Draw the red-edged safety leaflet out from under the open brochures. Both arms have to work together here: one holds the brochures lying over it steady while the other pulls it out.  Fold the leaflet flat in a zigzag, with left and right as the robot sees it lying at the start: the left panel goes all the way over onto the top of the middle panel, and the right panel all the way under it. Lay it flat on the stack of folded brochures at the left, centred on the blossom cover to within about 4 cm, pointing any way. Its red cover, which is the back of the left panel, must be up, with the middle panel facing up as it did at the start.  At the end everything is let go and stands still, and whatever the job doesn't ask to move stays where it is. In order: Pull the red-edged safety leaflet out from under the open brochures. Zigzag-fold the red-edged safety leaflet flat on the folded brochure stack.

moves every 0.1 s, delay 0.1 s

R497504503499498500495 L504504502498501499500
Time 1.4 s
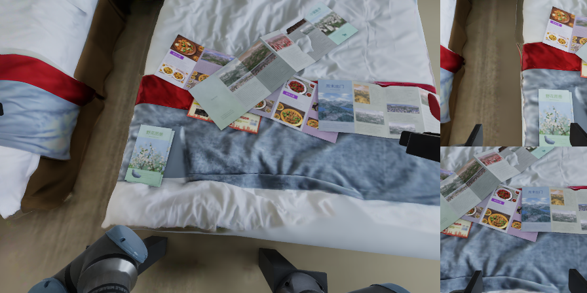C574 R578572279504587549600500493088 L395572294501587549600504491087

R495509506499497500495 L507508505496502498500
R487522514497491499480 L517521511491504496487
R481534522496487499480 L526532517486507494487
R473548531494482499463 L537546525480509492475
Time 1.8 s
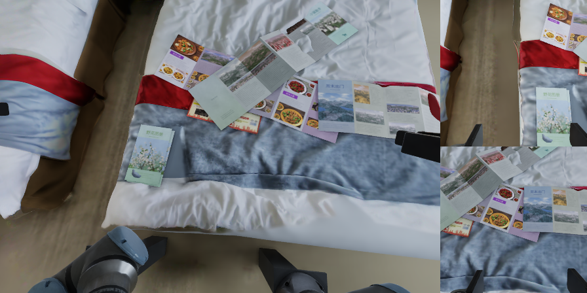C574 R577574280502588548600500496084 L397574295503589546599502489087

R467559538493479499466 L546556530476511491475
R463566543493477499460 L552564534474512490475
R461571545493477499464 L555568535474512490477
R460574546493478499460 L556571536475512491478
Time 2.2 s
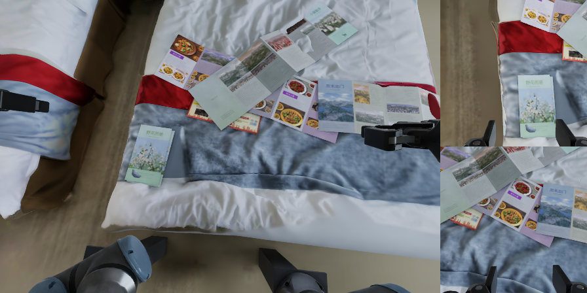C574 R570586289496590543599499512054 L407586302513595529598492481063

R459575546493479499469 L557572536476511491480
R459576546494481499465 L557573536479510492483
R459577546494482499474 L557574537481509493485
R459577546495485499475 L556574537484508494489
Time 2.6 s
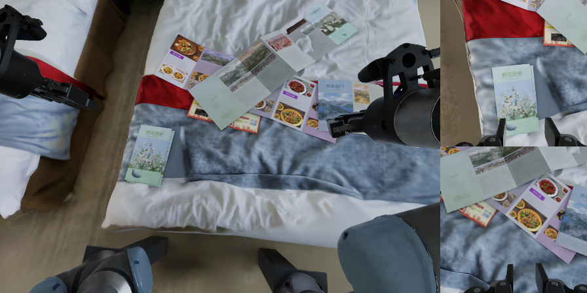C574 R560604300490592537596499529023 L420603310522597508595480475043

R459578546496487499482 L556574538487507495489
R460579546497491499486 L556575538490505496494
R460579545498493500492 L556575538493503497495
R460579545499496500495 L556576538495502498500
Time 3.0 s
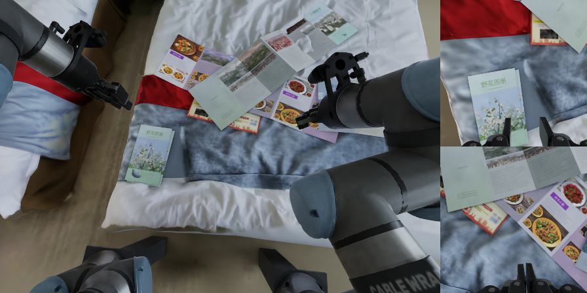C574 R551622311486594532592500539003 L433621319527596495592473472032

R460580545 L555577538497501499500
R460581545 L555578538
R461581545 L555578538
R463579543 L552575536
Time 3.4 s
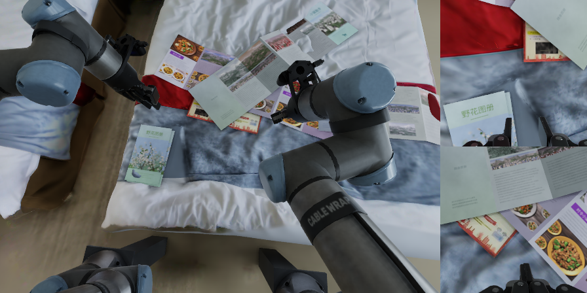C574 R541641322486594531591500542000 L446639328528596491592471472031

R464575542 L550573534
R469566536 L543564530
R473557531 L538556526
R479544524 L529543520
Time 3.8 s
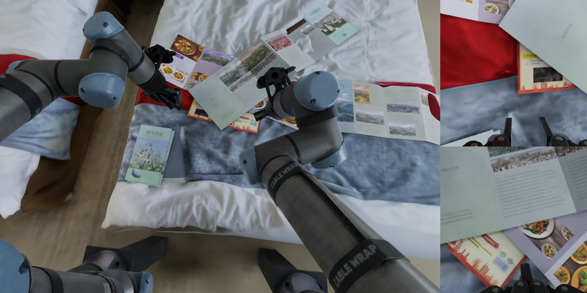C574 R533659332486594531591500542000 L458656337528596491592471472031

R484533518 L522532515
R490521512 L514520509
R494512507 L508512506
R496507504 L505506503
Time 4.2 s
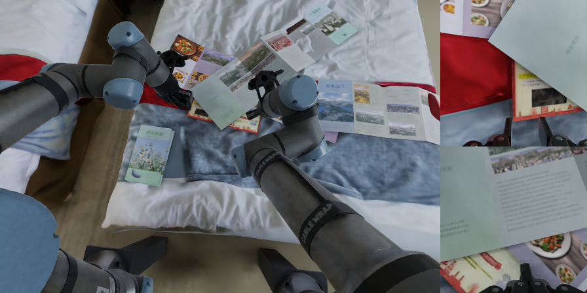C574 R529668337486594531591500542000 L464665340528596491592471472031

R498503502 L503503502
R498502502 L502502501
hold
hold
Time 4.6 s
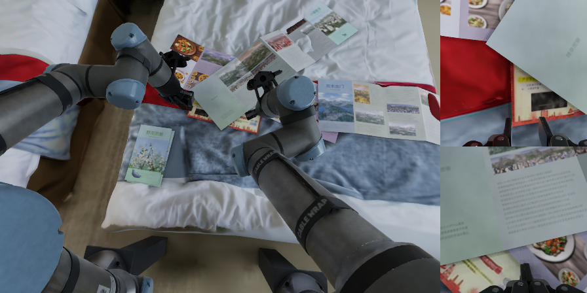C574 R528669338486594531591500542000 L465666341528596491592471472031

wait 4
R500500499
R500500498 L499501499501500501500
R500501497 L499501498501500502500
R500501496 L498502498501500503500
R500502495 L498502497501500504500
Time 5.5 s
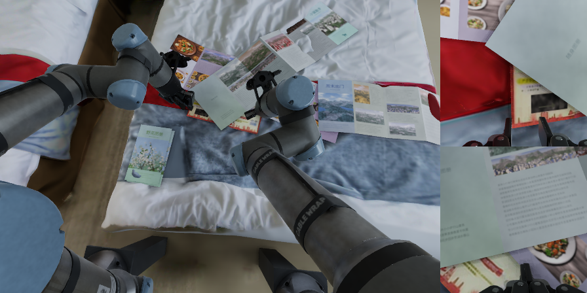C574 R528669338486594531591500542000 L465667341527596491592471472031

R500501495 L498501497501500504500
R499501496 L498501497501500504500
R499500496 L498501497501500503500
R499500496 L499501497501500503495
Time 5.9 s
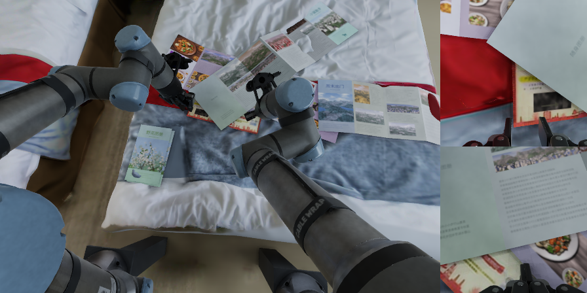C574 R528670337486594531591500542000 L465667340524597492592474472031

R499501496 L499501497502500503495
R499501496 L499501497502500504495
R500501496 L498501497502500504490
R500501497 L499501498501500503500
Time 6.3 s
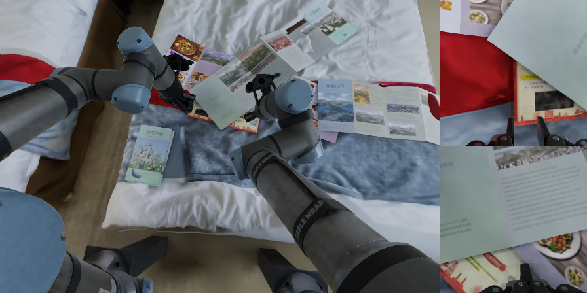C574 R527670336486594531591500542000 L464668340522597493593477472026

R500502498 L499501499
hold
R500502499 L499501499500500500504
R500503499 L499502499500500500505
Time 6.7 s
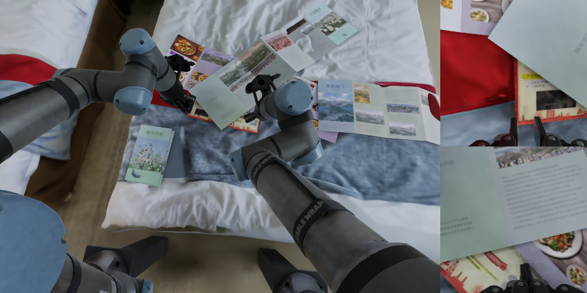C574 R527671336485594531591500542000 L464668339520598494594479472020

R500503499 L499502499500500500505
R501504499 L499503499500500500505
R501504499 L499504499
R501503498 L499504500
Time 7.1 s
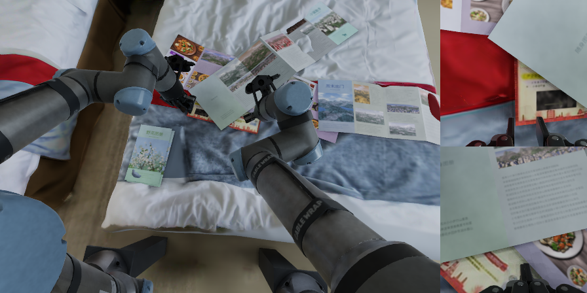C574 R527671336485594531591500542000 L464669339520598494594479471025

R501504498 L499504500
R501504498 L499504500
R501504499 L499503499
R501504499 L499504499
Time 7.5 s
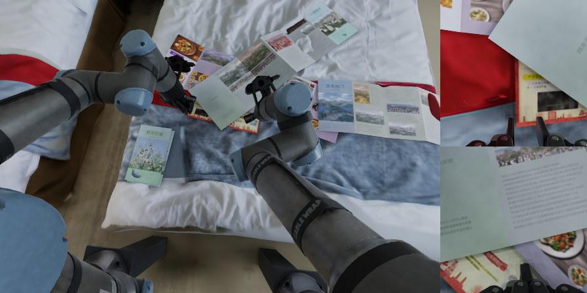C574 R527672336485594531591500542000 L464669339520598494594479471025

R501504499 L500504499
R501503499 L500503499
R501504499 L500504499
R500504499 L500504499
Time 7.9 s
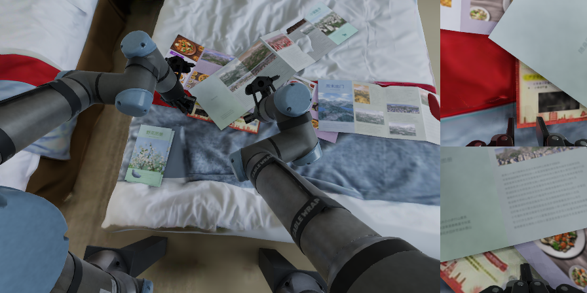C574 R527672336485594531591500542000 L464670339520598494594479471025

R500504499 L499503499
R501504499 L499504499
R501504499 L499504499
R501504499 L499503499
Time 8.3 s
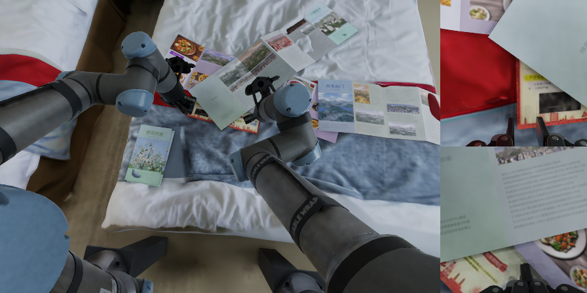C574 R527673336485594531591500542000 L464671339520598494594479471025

R501504499 L500504499
R501504499 L500504499
R501504499 L500503500
R501504498 L500504499
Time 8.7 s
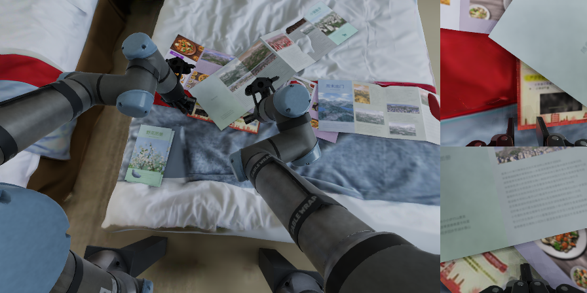C574 R527674336485594531591500542000 L464671339520598494594479471025

R501504498 L499504499
R501503498 L499503499
R501504499 L499504499
R501504499 L499504499
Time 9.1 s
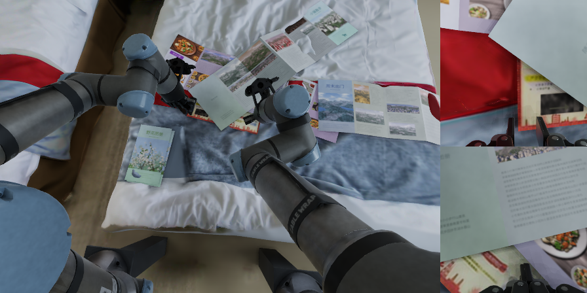C574 R527674336485594531591500542000 L464672339520598494594479471025

R501504499 L500503499
R501504499 L500503499
R501505499 L500504500
R501505499 L500504500
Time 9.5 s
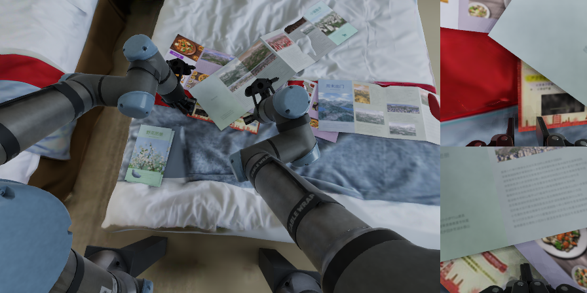C574 R527675336485594532591500542000 L464673339520598494594479471025

R500500500 L500500500
R500500500 L500500500
R500499499
R500498499
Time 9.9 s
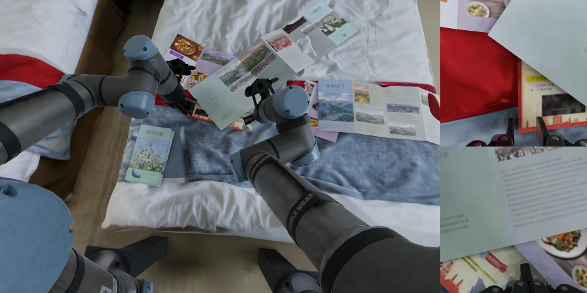C574 R527675336485594532591500542000 L464673339520598494594479472025

R500497499
R500496499
R500496499
R500497499
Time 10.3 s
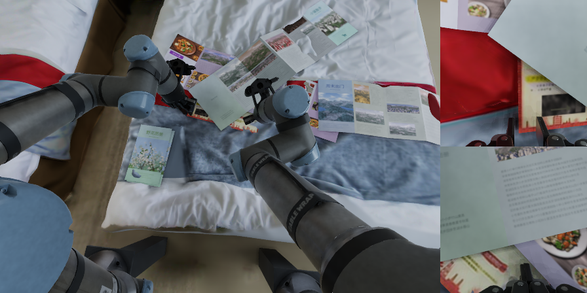C574 R527675336486594531591500542000 L464673339520598494594479472025

R500497500
R500498500
L500500500
L500501499
hold
L501502498
L501503498
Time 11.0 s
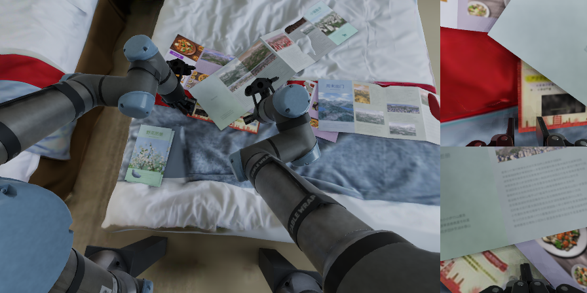C574 R527674336486594531591500542000 L464673339520598494594479472025

L501502498
L500503499
L500503499
L500503499
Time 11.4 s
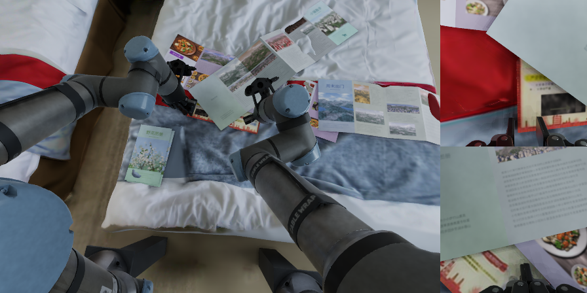C574 R527674336486594531591500542000 L464673339520598494594479471025

L500504499
L500505499
L500505499
L500505499
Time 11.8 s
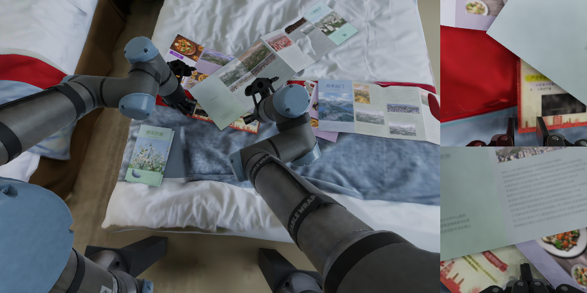C574 R527674336486594531591500542000 L464674339520598494594479471025

L500505500
L500505500
L500505499
L500505499
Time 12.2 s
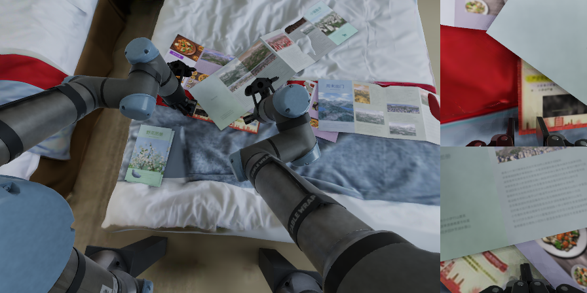C574 R527674336486594531591500542000 L464675339520598494594479471025

L500500500
hold
L500499500
L500498499
hold
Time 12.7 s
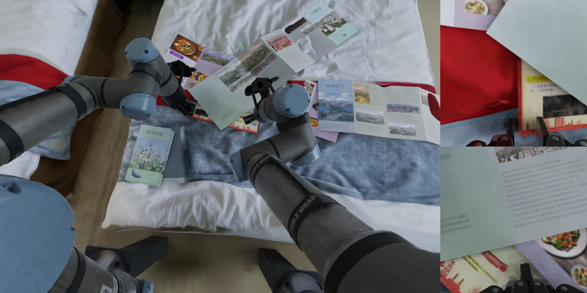C574 R527674336486594531591500542000 L464675339520598494594479471025

R500502500
R500505500
R500504500
R500504500
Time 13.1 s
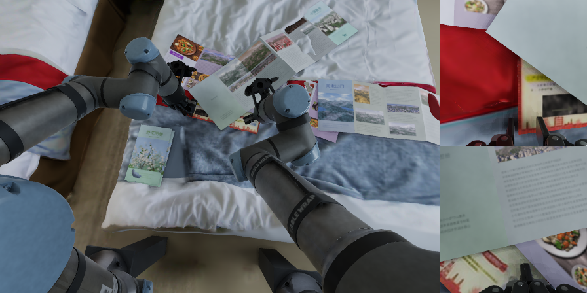C574 R527674336486594531591500542000 L464674339520598494594479472025

R501503499
R501502499
hold
hold
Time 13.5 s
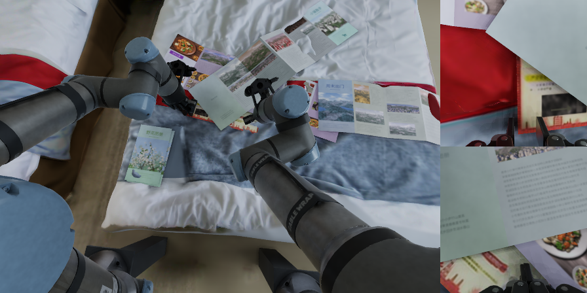C574 R527675336485594531591500542000 L464674339520598494594479471025

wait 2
L500502501
R501502499 L500504501
L501504501
L502504501
L504503500
L505502499
L505500499499500497500
L505498499499500494500
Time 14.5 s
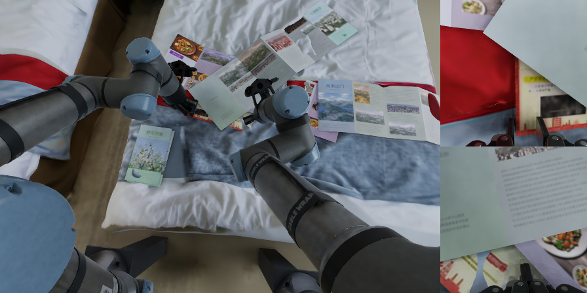C574 R527675336485594531591500542000 L465675339520598494594479471025

L505496499497500489500
L504494499496500485500
L504493498494500481500
L504493499493500478500
